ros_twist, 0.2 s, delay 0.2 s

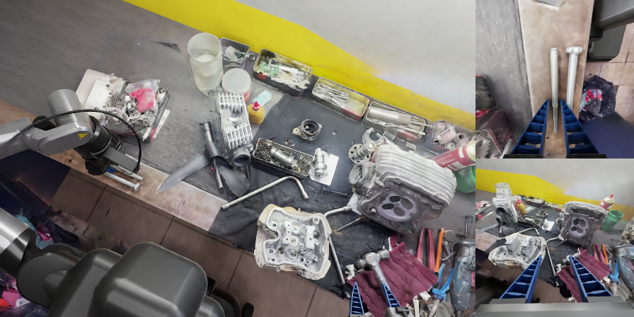R 241 -417 213, 77 28 -58, 36 -93 3, 56. L 275 311 15, -9 -10 -99, -100 0 10, 22. Camera 182 -132 1004, 26 11 -96, 41 -91 0

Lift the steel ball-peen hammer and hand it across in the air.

right_twist: {linear: {x: 0.000, y: 0.000, z: 0.000}, angular: {x: 0.00, y: 0.00, z: 0.00}}
right_gripper: {position: 0.042}
left_twist: {linear: {x: 0.000, y: 0.000, z: 0.000}, angular: {x: 0.00, y: 0.00, z: 0.00}}
left_gripper: {position: 0.023}
